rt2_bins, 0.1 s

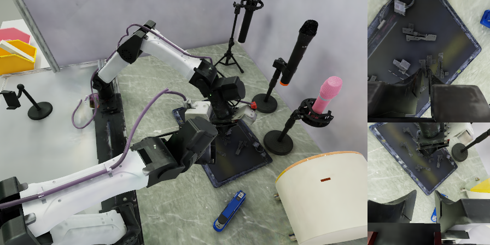R 282 -178 182, 59 56 -59, 80 -54 28, 44. L 401 -73 54, 29 -49 -82, -64 -74 20, 15. Camera 118 -482 741, 19 59 -79, 96 -29 1

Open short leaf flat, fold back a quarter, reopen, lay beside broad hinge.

0 128 128 128 128 128 128 125 127 129 126 129 129 128 255
